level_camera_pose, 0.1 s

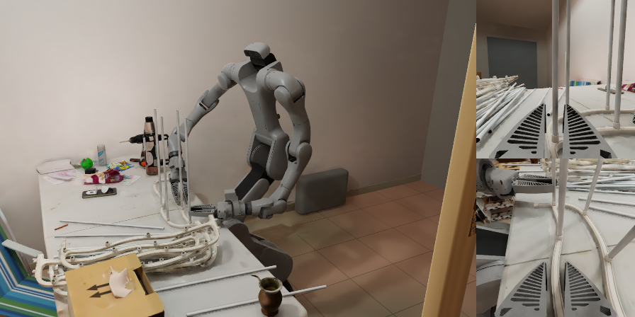R -281 922 1900, 18 71 -68, -96 0 -26, 34. L -207 866 1684, -100 0 -9, -9 1 100, 33. Base. Camera 941, 0 34 94, 100 0 0
R430731725518571432404500474034 L448717671400500491491501600033 B500500500

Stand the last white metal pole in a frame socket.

R430730725518571432404499473036 L449716671400500491491501600034
